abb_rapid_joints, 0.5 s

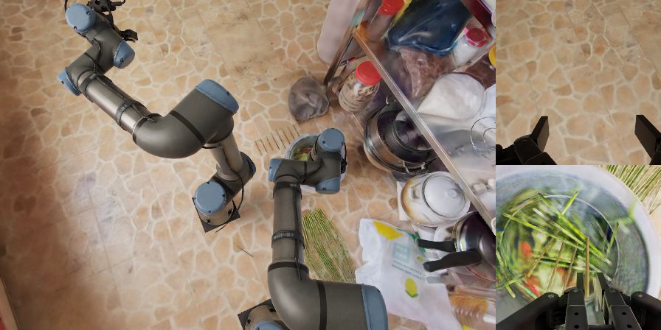R joints -29 -112 -95 -63 90 123, 414 218 288, 1 0 -100, -89 -46 -1, 16. L joints 26 -100 -90 -58 69 40, -77 930 490, 17 47 -87, 94 -33 0, 87. Camera 43 9 1406, 12 28 -95, 91 -41 0
T_ROB_R: MoveAbsJ [-29.4,-111.7,-94.7,-63.4,89.7,122.7], vmax, fine, tool0;
T_ROB_R: g_MoveTo 15.8;
T_ROB_L: MoveAbsJ [25.9,-100.2,-89.9,-57.8,69.4,39.9], vmax, fine, tool0;
T_ROB_L: g_MoveTo 87.2;

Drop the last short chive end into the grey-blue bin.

T_ROB_R: MoveAbsJ [-29.3,-110.0,-96.1,-63.8,89.7,123.2], vmax, fine, tool0;
T_ROB_R: g_MoveTo 15.6;
T_ROB_L: g_MoveTo 87.3;
